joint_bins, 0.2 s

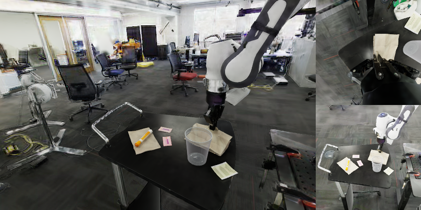R joints -12 9 0 -148 -2 157 7, 430 -95 56, -2 0 -100, 33 94 -1, 9. Camera 370 540 443, 41 -81 -42, -90 -43 -5

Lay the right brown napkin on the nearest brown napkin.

127 138 129 130 128 135 129 0
